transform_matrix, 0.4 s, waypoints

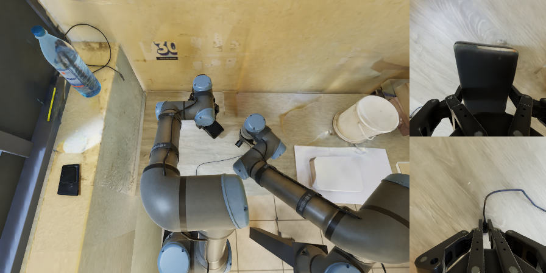R 552 41 27, 10 -5 -99, -82 56 -11, 11. L 608 234 70, -11 -14 -98, 77 -63 0, 80. Camera 203 238 991, 34 1 -94, 11 -99 3
right matrix: -0.557 -0.824 0.101 0.552 -0.830 0.555 -0.050 0.041 -0.015 -0.112 -0.994 0.027; gripper: 0.011
left matrix: 0.624 0.773 -0.114 0.608 0.761 -0.635 -0.137 0.234 -0.179 -0.002 -0.984 0.070; gripper: 0.080

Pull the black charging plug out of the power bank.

right matrix: -0.543 -0.831 0.120 0.558 -0.840 0.537 -0.074 0.026 -0.003 -0.141 -0.990 0.030; gripper: 0.032
left matrix: 0.521 0.848 -0.097 0.595 0.834 -0.530 -0.151 0.249 -0.179 -0.002 -0.984 0.088; gripper: 0.040
